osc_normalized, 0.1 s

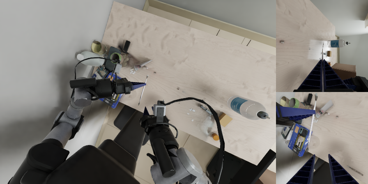R 299 16 222, 14 53 -84, 49 -77 -41, 34. L 380 106 209, 60 -67 -44, 11 -48 87, 5. Camera 483 57 789, -26 8 -96, 54 -81 -21

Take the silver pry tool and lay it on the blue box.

[-0.027, -0.099, -0.093, -0.044, -0.060, 0.162, 0.35, -0.032, 0.107, -0.071, 0.084, -0.117, 0.012, 1.00]
